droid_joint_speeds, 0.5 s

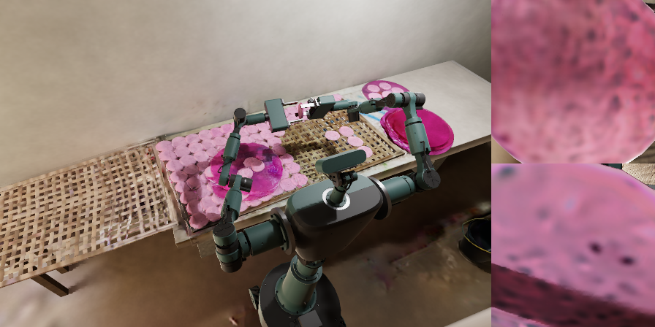R joints 27 77 91 73 84 92 -69, 516 -148 313, 10 99 6, 39 2 -92, 67. L joints -155 -115 112 -45 -93 64 -91, 515 -132 313, -15 -99 5, 91 -12 39, 83. Camera -396 481 1182, 61 -23 -76, -36 -93 0

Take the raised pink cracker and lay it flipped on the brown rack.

[0.00, 0.00, 0.00, 0.00, 0.00, 0.00, 0.00, 0.24, 0.01, 0.00, 0.01, -0.02, 0.01, -0.01, -0.01, 0.03]
